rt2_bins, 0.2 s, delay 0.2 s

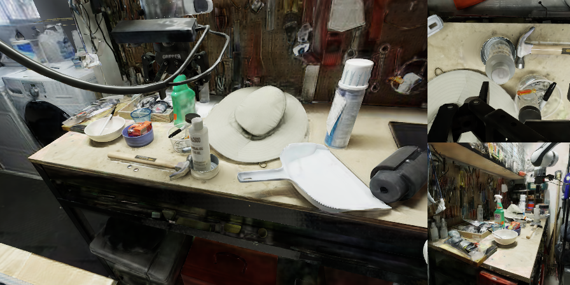R 397 426 229, 1 1 -100, -100 -1 -1, 88. Camera 622 -11 431, -27 78 -56, 96 29 -6

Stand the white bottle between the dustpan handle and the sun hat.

0 130 129 126 128 128 128 0
